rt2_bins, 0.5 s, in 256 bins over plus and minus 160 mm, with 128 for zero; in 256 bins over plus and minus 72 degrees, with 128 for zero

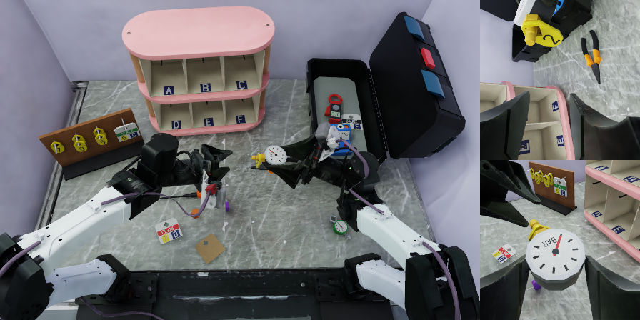R 258 -98 246, 41 91 10, 91 -40 -8, 54. L 251 20 235, 26 -92 -30, -56 11 -82, 39. Camera -185 13 961, 52 -3 -85, -2 -100 2

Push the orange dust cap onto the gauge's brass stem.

0 128 128 128 129 128 128 216 124 173 90 161 149 144 138
